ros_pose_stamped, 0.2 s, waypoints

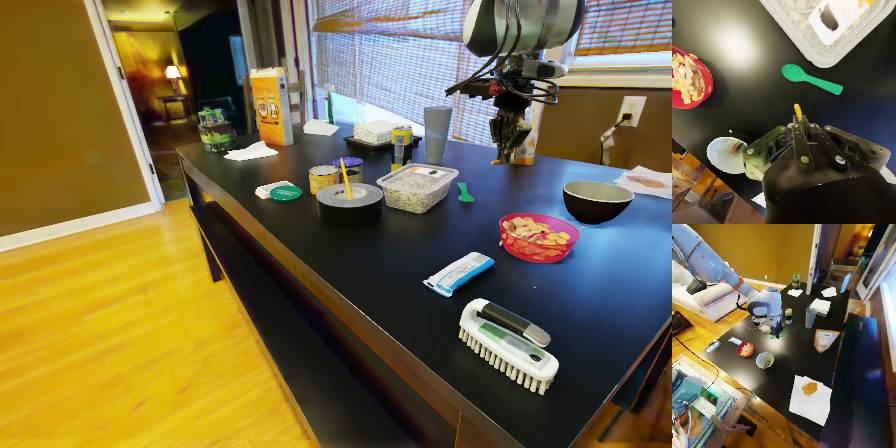R 515 -254 99, -1 0 -100, 84 -55 -1, 9. Camera 154 506 322, 73 -53 -44, -61 -79 -6
pose: {position: {x: 0.5146, y: -0.2538, z: 0.0989}, orientation: {x: -0.880, y: -0.475, z: 0.005, w: 0.006}}
gripper: {position: 0.0089}

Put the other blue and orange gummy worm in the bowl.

pose: {position: {x: 0.4725, y: -0.2592, z: 0.0989}, orientation: {x: -0.842, y: -0.540, z: 0.002, w: 0.000}}
gripper: {position: 0.0000}
